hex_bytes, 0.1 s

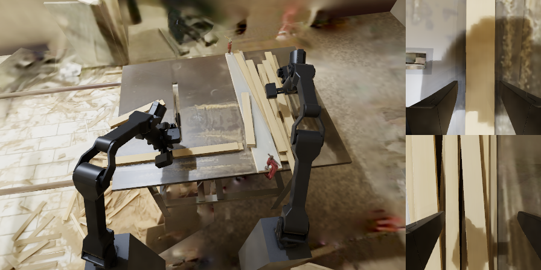R 335 808 729, 8 90 43, 99 -12 6, 86. L -148 874 484, 35 94 1, 14 -4 -99, 47. Camera 900, -2 84 54, 100 2 0

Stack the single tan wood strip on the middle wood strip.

8008008008008008000008048007F3800800800722
